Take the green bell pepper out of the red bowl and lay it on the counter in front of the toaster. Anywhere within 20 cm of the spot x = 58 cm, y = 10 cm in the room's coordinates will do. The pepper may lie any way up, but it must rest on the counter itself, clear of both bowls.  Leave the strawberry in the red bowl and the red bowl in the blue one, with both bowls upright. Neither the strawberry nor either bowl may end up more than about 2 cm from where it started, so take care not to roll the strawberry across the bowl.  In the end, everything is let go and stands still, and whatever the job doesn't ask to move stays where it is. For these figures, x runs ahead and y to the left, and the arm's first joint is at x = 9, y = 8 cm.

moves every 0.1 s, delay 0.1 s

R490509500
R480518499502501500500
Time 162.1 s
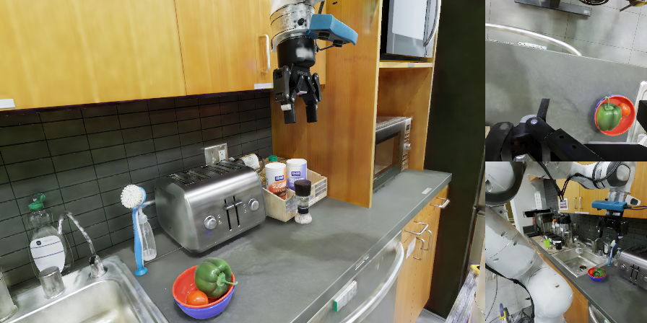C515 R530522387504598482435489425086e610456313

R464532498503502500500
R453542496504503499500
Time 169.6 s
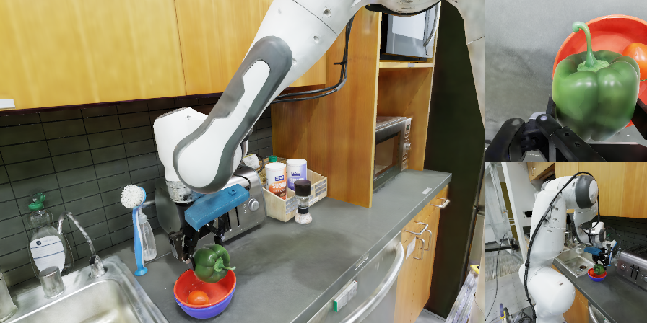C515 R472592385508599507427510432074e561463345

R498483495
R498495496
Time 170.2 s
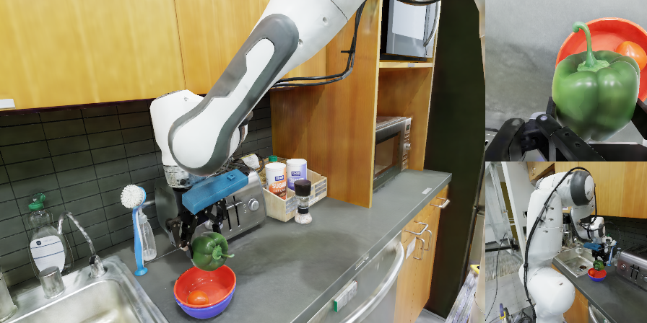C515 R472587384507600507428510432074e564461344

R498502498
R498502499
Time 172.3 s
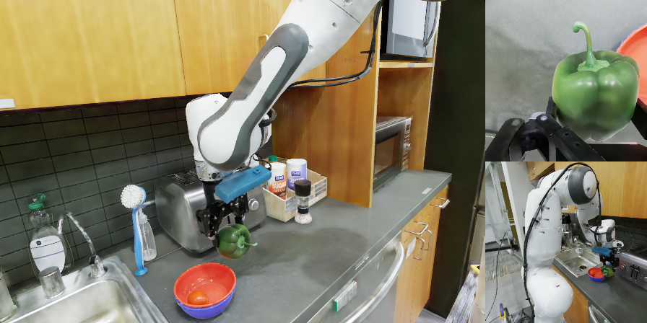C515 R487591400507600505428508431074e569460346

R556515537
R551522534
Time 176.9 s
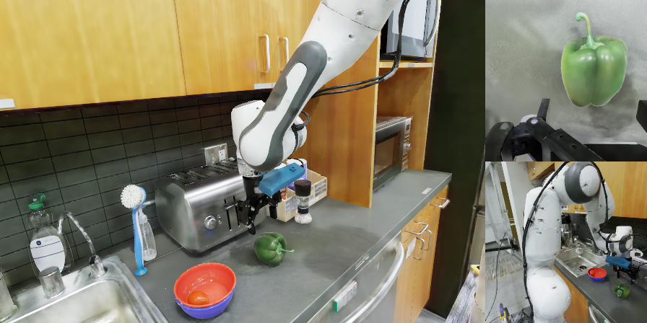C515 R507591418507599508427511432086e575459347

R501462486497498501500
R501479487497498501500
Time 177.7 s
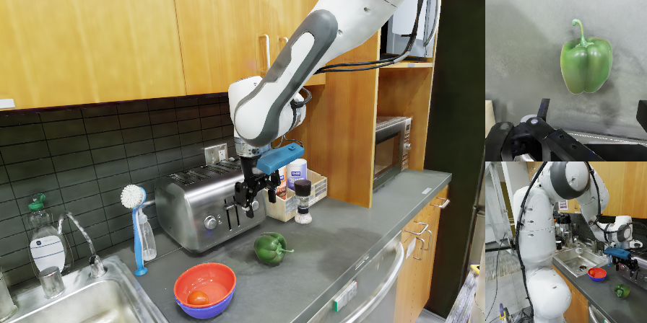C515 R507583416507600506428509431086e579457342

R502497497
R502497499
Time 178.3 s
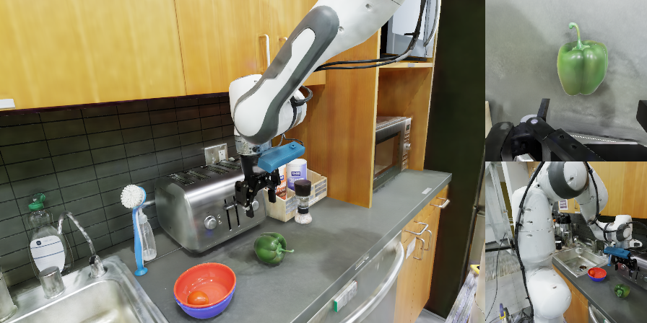C515 R508582415506600506429508430086e579456341

hold
hold
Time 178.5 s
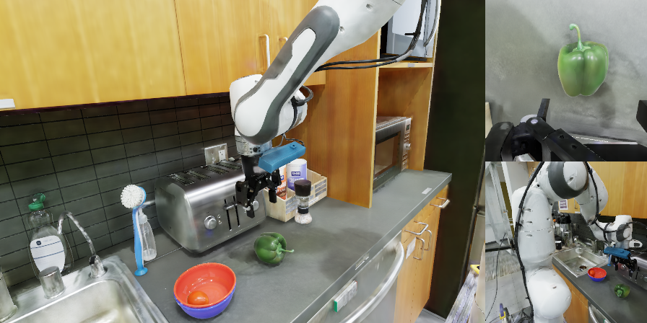C515 R508582415506600506429508431086e579456341

hold
hold
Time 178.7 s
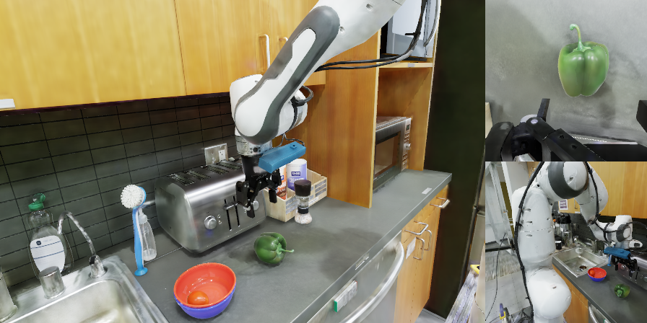C515 R508582415506600506429508431086e579456341

hold
hold
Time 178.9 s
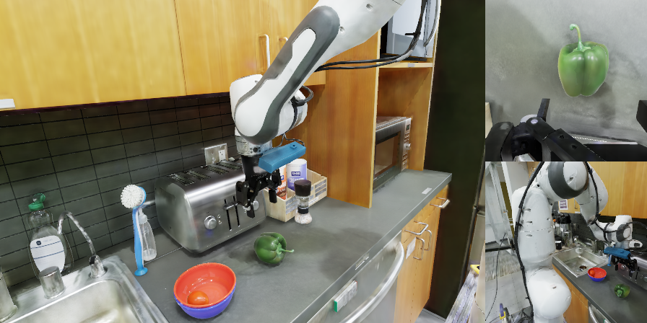C515 R508582415506600506429508431086e579456341

hold
hold
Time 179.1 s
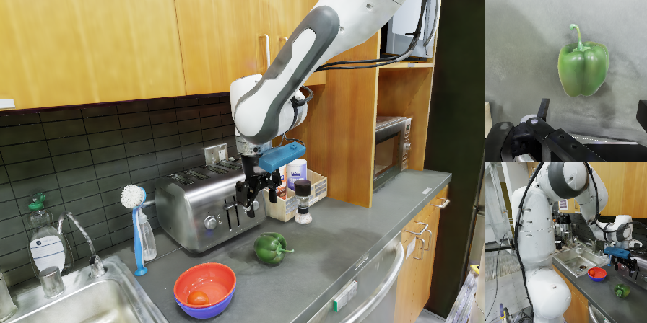C515 R508582415506600506429508431086e579456341

hold
hold
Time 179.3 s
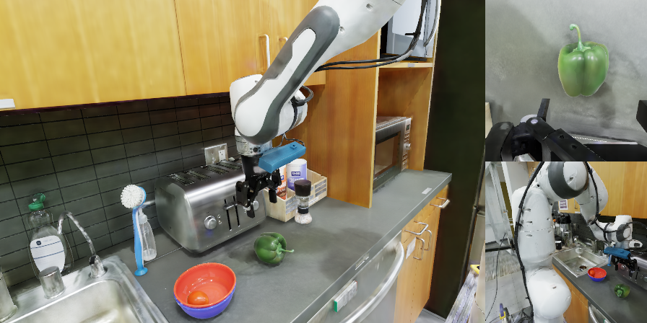C515 R508582415506600506429508431086e579456341

hold
hold
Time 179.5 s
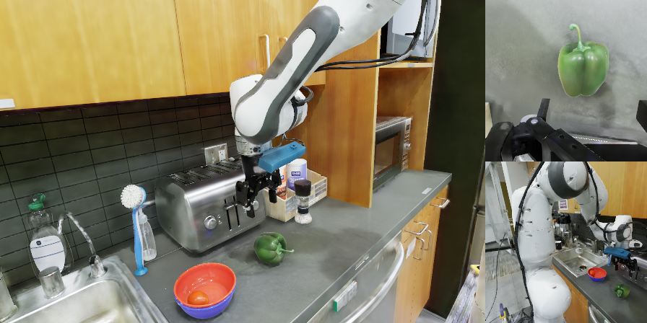C515 R508582415506600506429508431086e579456341

hold
hold
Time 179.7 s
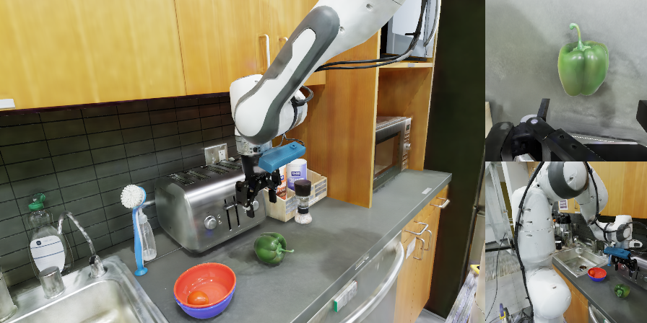C515 R508582415506600506429508431086e579456341

done
